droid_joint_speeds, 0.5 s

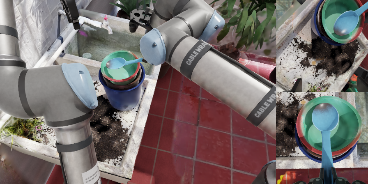R joints -53 -97 -87 -74 97 -33, 536 -26 336, 10 23 -97, 94 -34 2, 14. L joints -84 -131 -17 -139 88 72, 641 233 417, -29 -8 -96, -87 -41 29, 88. Camera 1 42 884, 57 -4 -82, -7 -100 0

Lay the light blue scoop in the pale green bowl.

[0.00, 0.01, -0.01, 0.01, 0.00, 0.00, 1.00, 0.00, 0.00, 0.00, 0.00, 0.00, 0.00, 0.00]
